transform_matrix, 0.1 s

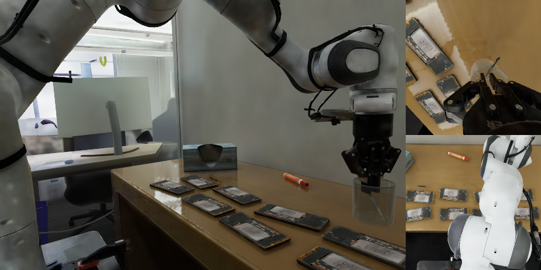R 681 -229 76, 0 0 -100, 92 -40 0, 19. Camera 41 -493 272, 57 81 -11, 82 -58 -4
matrix: 0.396 0.918 -0.002 0.681 0.918 -0.396 -0.001 -0.229 -0.002 -0.001 -1.000 0.076; gripper: 0.019

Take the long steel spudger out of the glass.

matrix: 0.393 0.919 -0.001 0.681 0.919 -0.393 -0.001 -0.228 -0.001 -0.001 -1.000 0.068
